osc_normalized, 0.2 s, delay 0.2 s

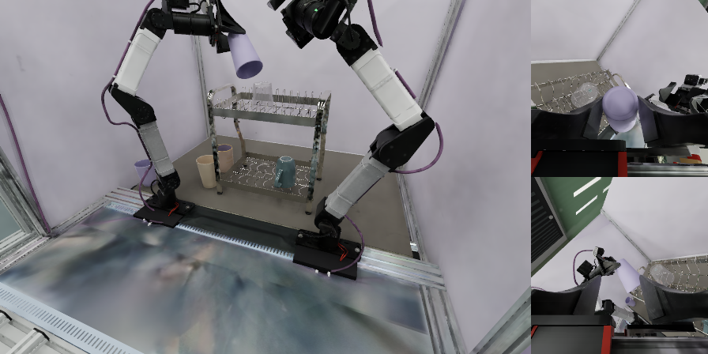R 132 -93 625, 80 55 24, 53 -46 -72, 80. L 222 76 574, 65 -76 -6, -55 -53 65, 65. Camera -578 -304 584, 81 29 -51, 34 -94 0

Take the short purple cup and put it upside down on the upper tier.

[-0.013, -0.014, 0.009, -0.016, 0.009, 0.007, -0.75, -0.034, 0.013, -0.018, 0.168, -0.136, 0.006, 0.47]
